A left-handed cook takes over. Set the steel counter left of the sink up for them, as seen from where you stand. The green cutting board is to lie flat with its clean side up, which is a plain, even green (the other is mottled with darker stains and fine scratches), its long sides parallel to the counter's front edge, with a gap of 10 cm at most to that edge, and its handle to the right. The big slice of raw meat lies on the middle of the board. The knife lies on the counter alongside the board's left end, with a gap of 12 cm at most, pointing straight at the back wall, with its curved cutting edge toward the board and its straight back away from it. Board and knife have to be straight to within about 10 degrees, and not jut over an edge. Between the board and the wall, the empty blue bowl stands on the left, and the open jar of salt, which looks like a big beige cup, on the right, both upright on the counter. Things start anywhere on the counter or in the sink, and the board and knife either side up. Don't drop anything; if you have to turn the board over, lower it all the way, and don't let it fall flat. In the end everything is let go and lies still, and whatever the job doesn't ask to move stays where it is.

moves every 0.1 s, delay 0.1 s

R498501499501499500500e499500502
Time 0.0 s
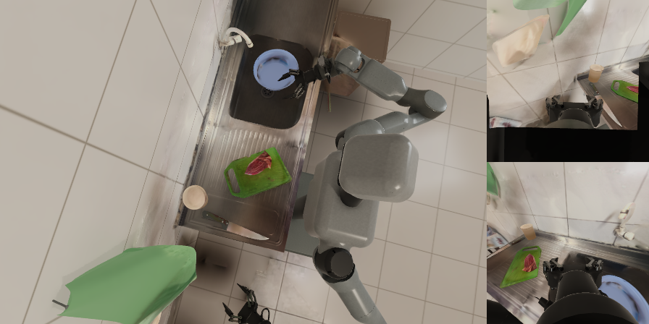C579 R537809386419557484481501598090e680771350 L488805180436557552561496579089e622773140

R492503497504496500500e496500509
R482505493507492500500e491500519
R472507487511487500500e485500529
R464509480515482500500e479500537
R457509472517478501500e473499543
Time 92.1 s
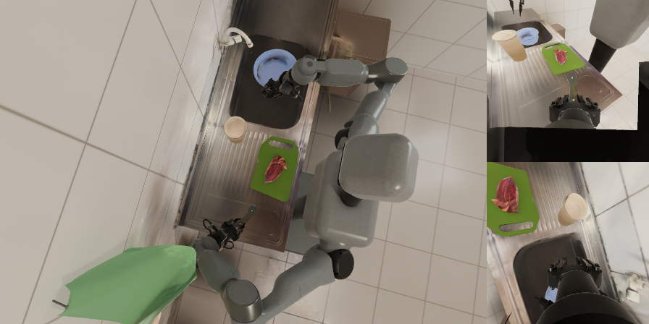C579 R525831389459591506420461545032e649772387 L507845244552577538568491427030e504713183

L513500496501515503490e500505493
L511499498501512502490e500507489
L510499499501512501490
L512501495500515502490
L510500498501512502490e500506493
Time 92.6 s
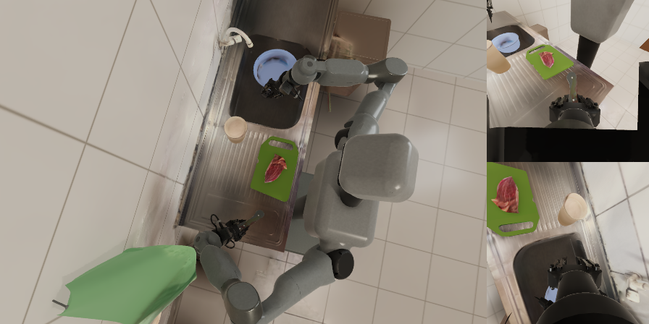C579 R525831389459591506420461545032e649772387 L512846240556579526549494413030e504715181

L511500498501512502490e500508489
L512501496500515503490
L511499498500512502490
L511500498500512501490e499506497
L511501495500515502490e498508495
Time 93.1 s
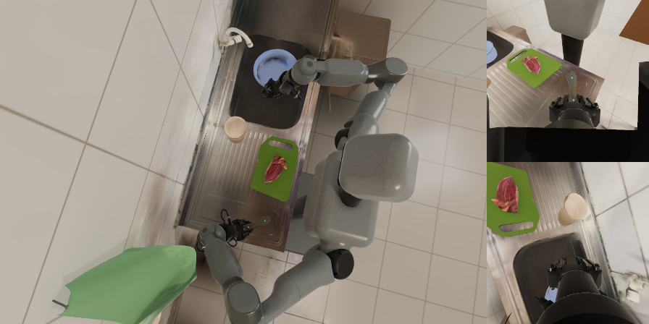C579 R525831389459591506420461545032e649772387 L516847236557581512528495404030e504716180

L510501499501512501490
L511500498500513502490
L512502495499516503490
L511500499500512501490e497507499
L510501500499512501490e495509501
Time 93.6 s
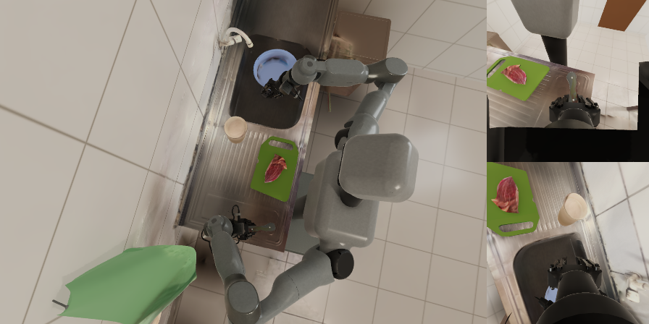C579 R525831389459591506420461545032e649772387 L521848232555584497503494400030e502718181

L512504499498515502490
L512502500499512501490
L511504502498510501490
L511506503497511502490
L514506504497512502490e490508519
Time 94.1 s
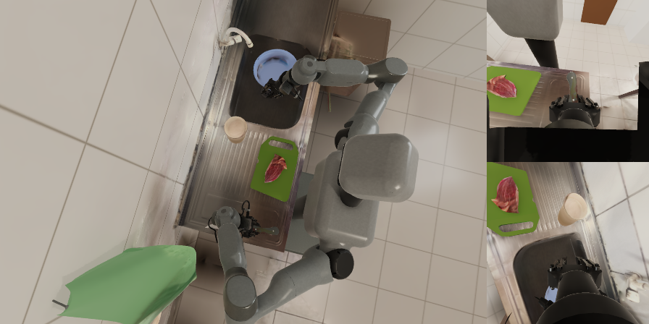C579 R525831389459591506420461545032e649772387 L524850231550585483483490402030e500720185

L509503502498508501490e494509507
L506504506499503499490
L503505509499501500490
L502506510
L502505509500501500490
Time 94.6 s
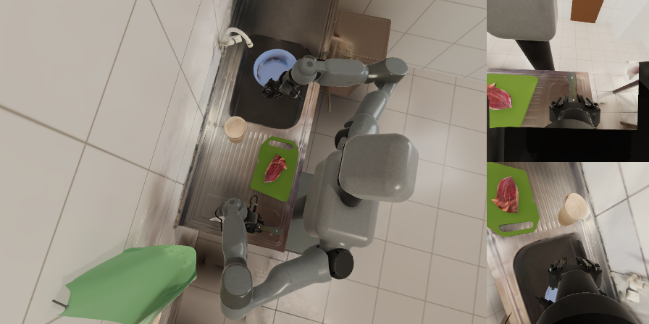C579 R525831389459591506420461545032e649772387 L528852232547585475474486404030e497723192

L502505508499501500490
L501504508
L501504507e496509503
L501504506e496510501
L502503506500500500490
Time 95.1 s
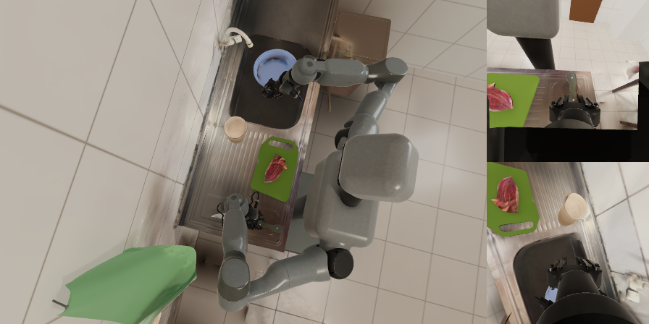C579 R525831389459591506420461545032e649772387 L529854235547584473473485405030e495725196

L500502506
L500502506500501501490
L500503505
L501503505
L502503505499500500490
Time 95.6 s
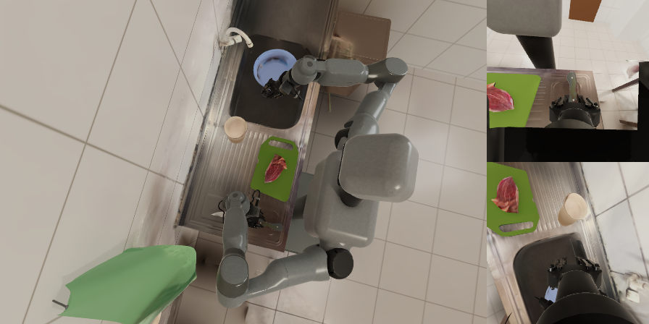C579 R525831389459591506420461545032e649772387 L529855237546585473472484405030e494727198

L501503506
L501502506e497509502
L501502505500501500490e497509500
L501503506
L500503506
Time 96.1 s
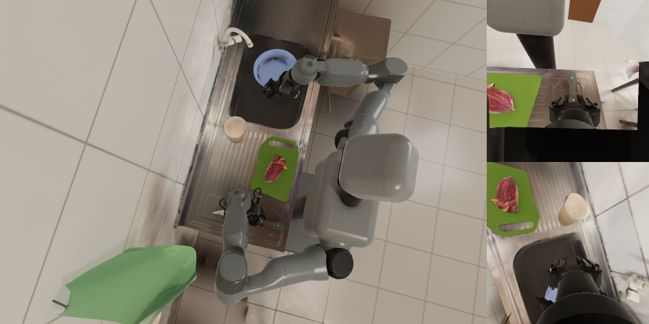C579 R525831389459591506420461545032e649772387 L530857238545584471472483406030e493729199

L500502504
L500501503
L499500503
L499500503
L500500502
hold
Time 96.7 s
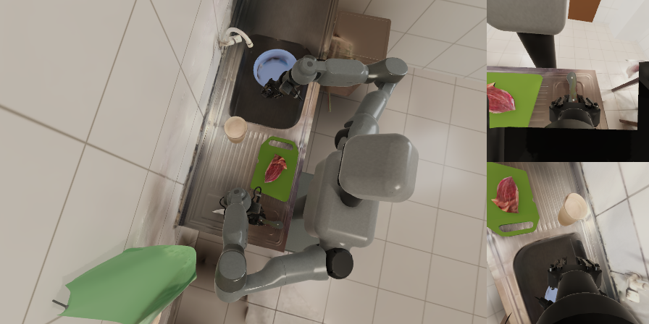C579 R525831389459591506420461545032e649772387 L530857239545584471472483406030e492730200

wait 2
L500502501
L500503501
L499504500
L499505500
L499505500
L499504499
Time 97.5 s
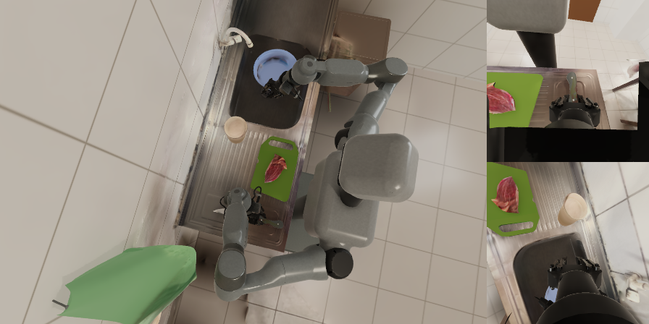C579 R525831389459591506420461545032e649772387 L530859240545584472471484406030e492731201

L499505499
L499505498
L499505498
L499503499e499506498
L499502499e499505498
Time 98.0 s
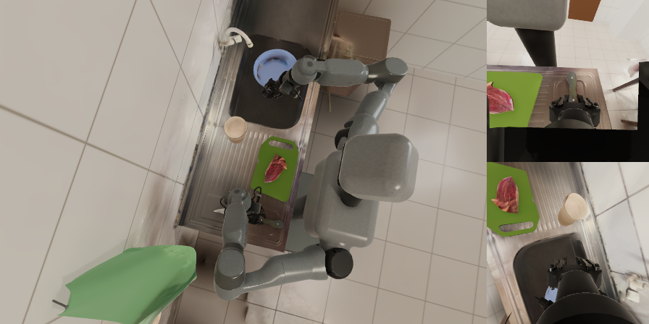C579 R525831389459591506420461545032e649772387 L530861240545584471471483406030e492733201

hold
hold
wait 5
L500500500499500500514
L500500500499500500514
L500500500500500500513
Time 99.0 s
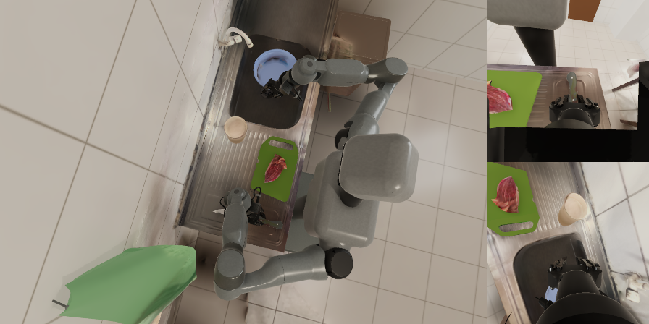C579 R525831389459591506420461545032e649772387 L530861240545584471471483406035e491734201

hold
hold
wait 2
L501489500
L501478500
L490469492504494501500
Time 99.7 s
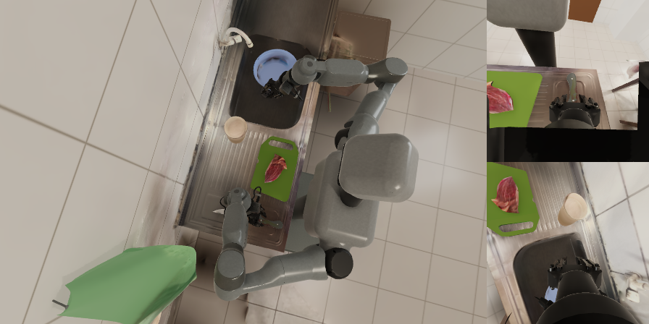C579 R525831389459591506420461545032e649772387 L530858240546584471472483406043e493732198

L481465483508487501500
L475466475509483502500
L475469473509484502500
L474470472508484501500
L473470473508483501500
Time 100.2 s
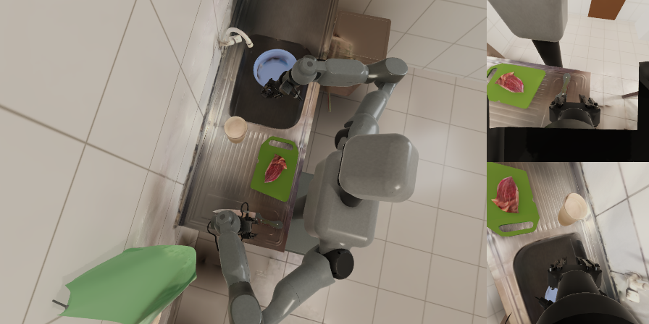C579 R525831389459591506420461545032e649772387 L521842230548588494495496400043e505723171

L482483484505490502500
L493495495502497501500
hold
hold
hold
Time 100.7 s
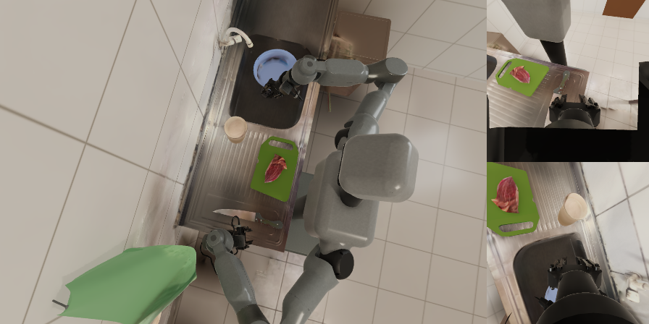C579 R525831389459591506420461545032e649772387 L515837225547588504506501400043e516723156

hold
L499500501501499500500e502503496
L496498505504496500500e507512486
L491495509508491500500e514524474
L486492510512487500500e523534465
L480490506514483501500e533541459
L476488499514480501500e542545458
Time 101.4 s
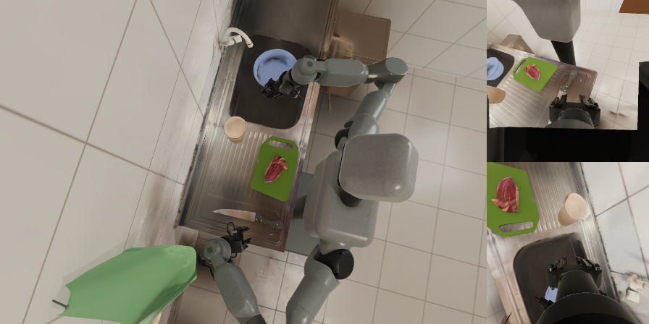C579 R525831389459591506420461545032e649772387 L512835229545586522520514403043e523733146

L473486489513477501500e551546461
L472486478512476502500e558544466
L474487468511475502500e561539472
L478490462508477502500e560532480
L484492462506480501500e552525487
